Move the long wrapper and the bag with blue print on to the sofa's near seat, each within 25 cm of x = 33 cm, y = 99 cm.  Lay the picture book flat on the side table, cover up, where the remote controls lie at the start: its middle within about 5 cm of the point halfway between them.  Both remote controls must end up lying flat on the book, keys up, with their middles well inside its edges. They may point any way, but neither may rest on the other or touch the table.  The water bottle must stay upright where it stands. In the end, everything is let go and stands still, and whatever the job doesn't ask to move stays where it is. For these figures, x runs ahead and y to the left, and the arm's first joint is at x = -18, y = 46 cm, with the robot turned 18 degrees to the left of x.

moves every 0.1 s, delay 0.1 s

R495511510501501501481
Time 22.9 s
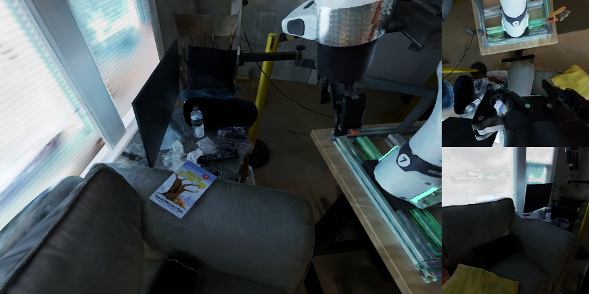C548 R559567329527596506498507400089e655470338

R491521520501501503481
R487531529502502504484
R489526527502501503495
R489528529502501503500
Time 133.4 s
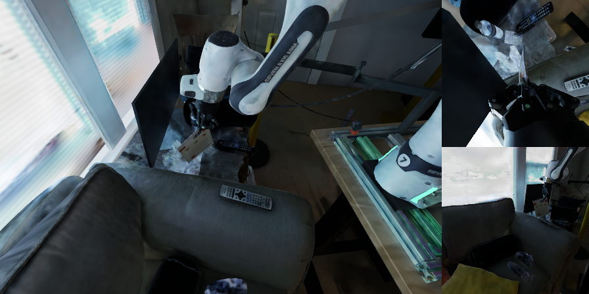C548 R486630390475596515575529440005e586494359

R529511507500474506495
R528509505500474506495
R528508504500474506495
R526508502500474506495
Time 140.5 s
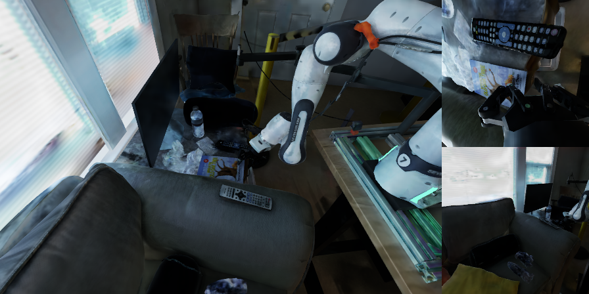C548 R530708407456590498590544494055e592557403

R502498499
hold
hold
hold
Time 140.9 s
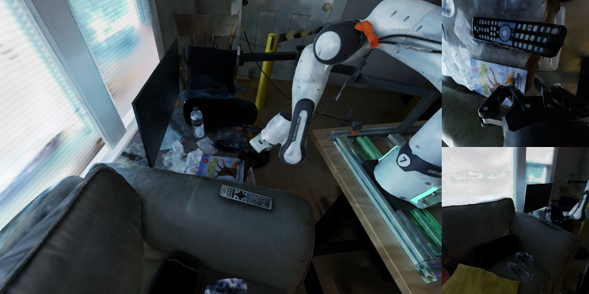C548 R531708406456590497590544495055e592556403

hold
R501501501
R501501501
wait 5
R501477498
R504454496
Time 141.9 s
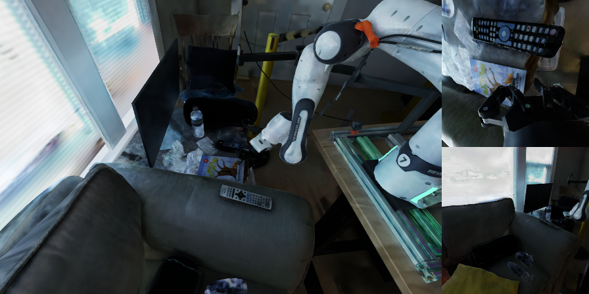C548 R531706407455589498589545495055e592552403

R505444490497507497515
R506442484494512493515
R505448477491518490512
R505456470490521488500
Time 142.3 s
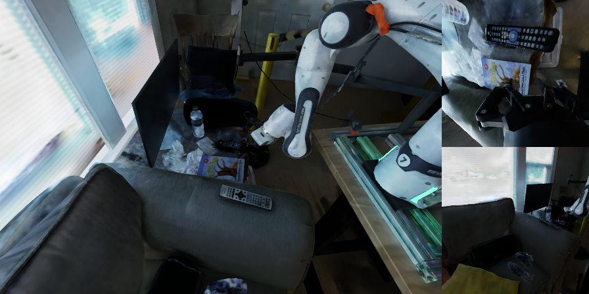C548 R530691404457590498589542482070e590539400

R504461466488522486500
R504463464488523486500
R504463465487523486500
R504463466488524487500
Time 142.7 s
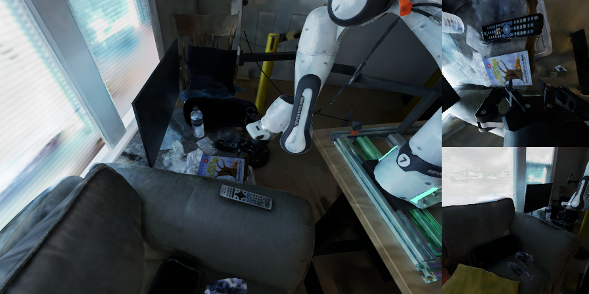C548 R530681394467594497586529458070e586524392

R504464466488524487500
R504465466488524487500
R502468464487523487500
R501469463487523487500
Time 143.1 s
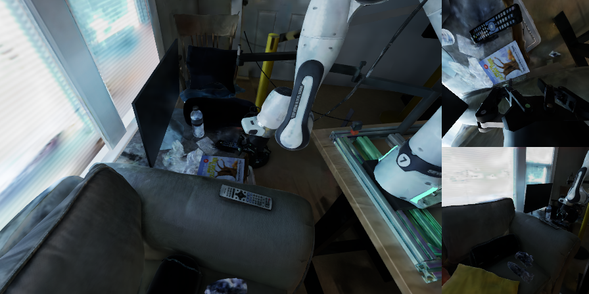C548 R530672385476597493575514436070e586512384

R500472463489524488500
R499474462490524489500
R498477460493525491500
R497479458495526492500
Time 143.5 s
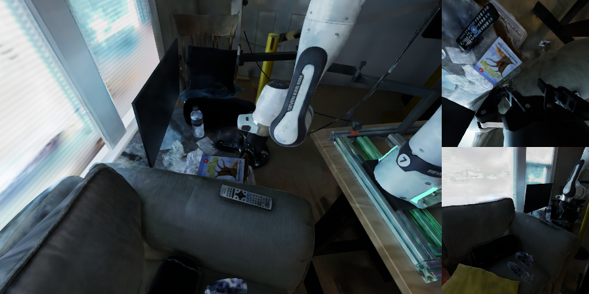C548 R529665375482598490558503418070e585504374

R497481458497527493500
R497483459499527493500
R497486460500527493500
R496487460500527493500
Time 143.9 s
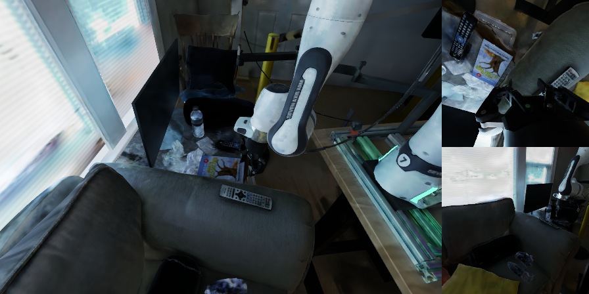C548 R527661364485599495533500406070e582499359

R496489459499527493500
R495490459499527493500
R497493471498519495500
R496494473498517495500
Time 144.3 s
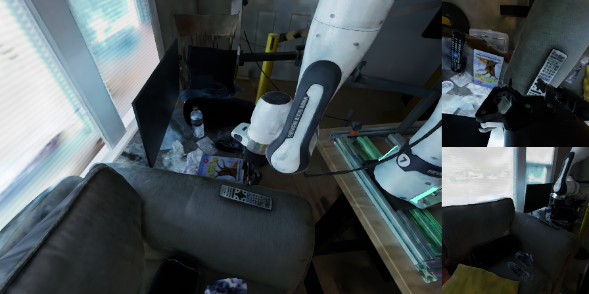C548 R526659354488599499512501401070e580497345

R497496476498517495500
R496497477498517495500
R495498480498512496500
R495499480497511497500
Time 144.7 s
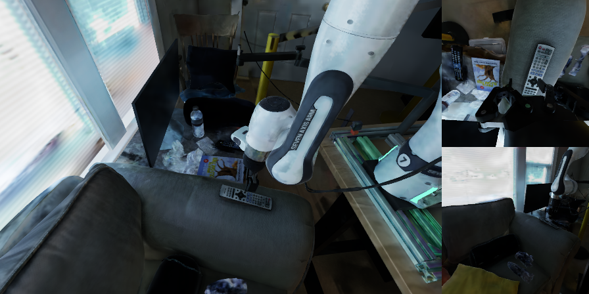C548 R525658348490600502496502400070e580496335

R495499482497510497500
R496500484497509496500
R496500483497508496500
R495500483497508497500
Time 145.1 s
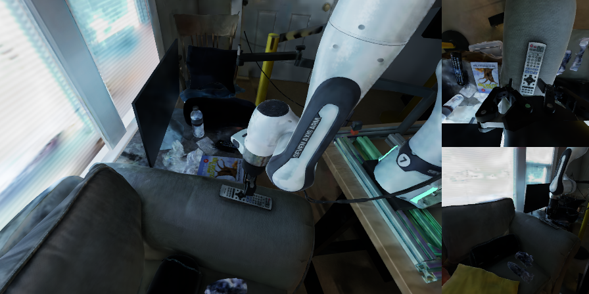C548 R525657345492600503488502401070e581496331

R496500482497508497500
R496500483497508497500
R497500485497506497500
R497501488497504497500
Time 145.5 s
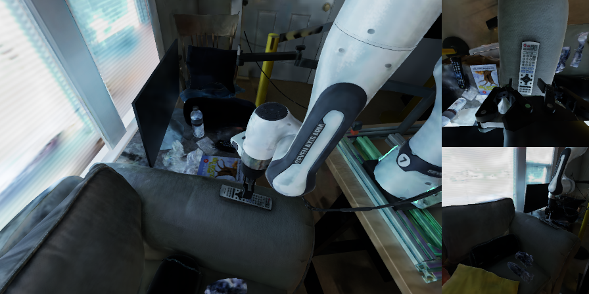C548 R524657342493600504481502402070e581495327

R498501490497502497500
R498501492497502497500
R498501492497501497500
R498502492497501498500
